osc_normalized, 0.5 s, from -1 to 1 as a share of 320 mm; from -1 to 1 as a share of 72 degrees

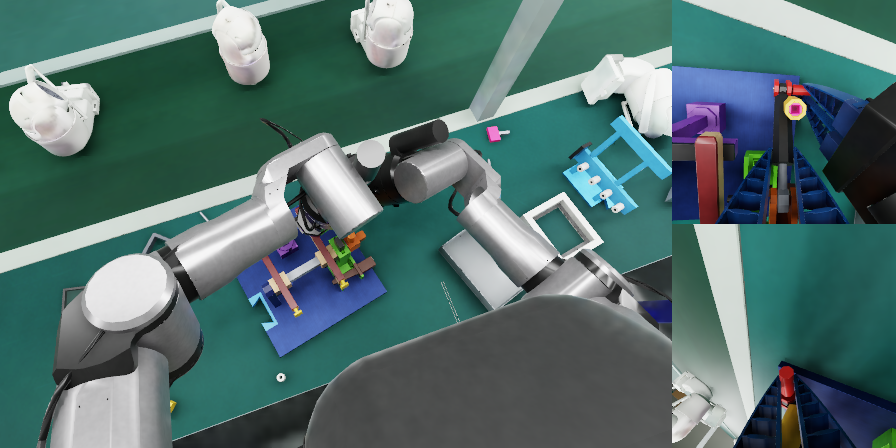R 487 -87 33, 38 47 -80, -85 -17 -50, 12. L 421 -66 93, 23 -3 -97, 30 -95 10, 20. Camera 144 23 878, 31 -11 -94, -33 -95 0

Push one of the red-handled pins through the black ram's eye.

[0.003, -0.011, -0.002, -0.006, 0.001, -0.010, 1.00, 0.000, -0.001, 0.000, 0.000, 0.000, 0.000, 1.00]
